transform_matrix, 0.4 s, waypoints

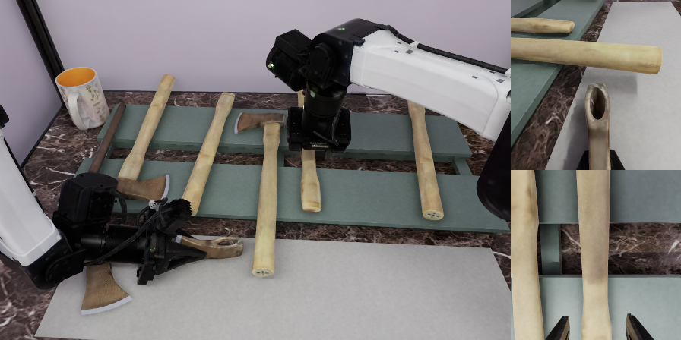R 405 -48 97, 30 -1 -95, -2 -100 0, 47. L 228 146 29, 20 -90 -39, -98 -21 -3, 13. Camera -120 30 562, 71 4 -70, 5 -100 -1
right matrix: 0.952 -0.025 0.305 0.405 -0.024 -1.000 -0.006 -0.048 0.305 -0.001 -0.952 0.097; gripper: 0.047
left matrix: 0.053 -0.978 0.204 0.228 -0.393 -0.208 -0.896 0.146 0.918 -0.033 -0.395 0.029; gripper: 0.013

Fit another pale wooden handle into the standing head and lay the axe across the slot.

right matrix: 0.950 -0.027 0.312 0.405 -0.029 -1.000 0.000 -0.049 0.312 -0.009 -0.950 0.101
left matrix: 0.087 -0.978 0.187 0.218 -0.424 -0.207 -0.882 0.151 0.902 -0.002 -0.433 0.018; gripper: 0.000
